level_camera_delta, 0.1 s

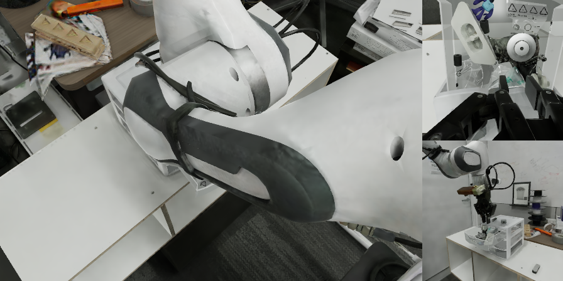R -27 587 336, -2 100 6, -77 2 -63, 28. Camera 786, 0 89 46, 100 0 0

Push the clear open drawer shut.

R532496462506500505501
